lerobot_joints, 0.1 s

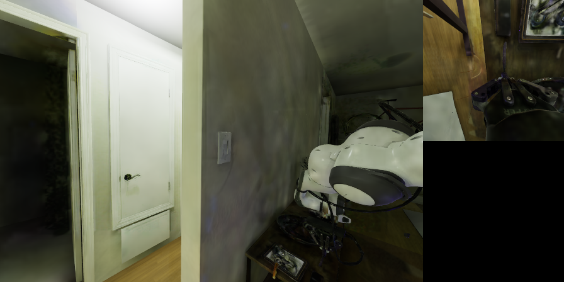R joints 4 66 -51 -106 72 126 7, 399 416 42, -11 0 -99, 8 100 -1, 2. Camera -464 345 612, 71 70 -5, 70 -71 2
{"j1.pos": 3.7, "j2.pos": 65.8, "j3.pos": -50.7, "j4.pos": -105.6, "j5.pos": 72.5, "j6.pos": 126.0, "j7.pos": 7.3, "grip.pos": 3}

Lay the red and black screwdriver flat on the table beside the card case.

{"j1.pos": 3.2, "j2.pos": 66.7, "j3.pos": -50.3, "j4.pos": -104.8, "j5.pos": 73.0, "j6.pos": 126.1, "j7.pos": 7.5, "grip.pos": 0}
